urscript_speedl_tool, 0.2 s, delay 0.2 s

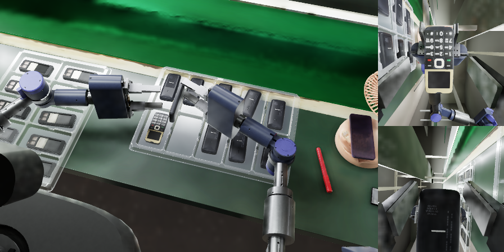R -2 880 718, -79 -1 61, 2 100 4, 49. L -84 879 689, 100 -1 0, -1 -100 0, 65. Camera 1040, 0 83 56, 100 0 0

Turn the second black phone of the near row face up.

speedl(in_tool([-0.002, 0.000, -0.003, 0.01, 0.00, -0.01]), a=5) # right
rq_move(149) # right
speedl(in_tool([-0.007, -0.002, 0.025, 0.02, -0.06, 0.00]), a=5) # left
rq_move(74) # left
